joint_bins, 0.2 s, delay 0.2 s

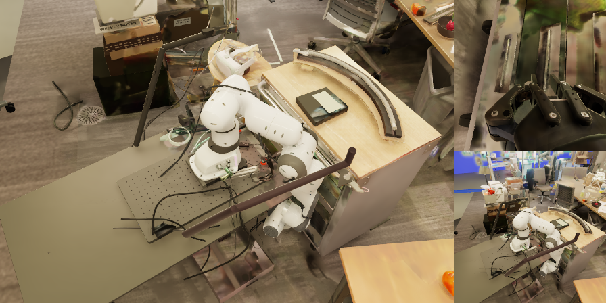R joints -57 96 -2 -96 91 114 -93, 118 295 -467, -55 70 -46, -12 47 87, 32. Camera 895 -504 1239, -54 31 -78, 50 87 0

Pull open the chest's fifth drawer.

131 129 133 132 130 133 131 92
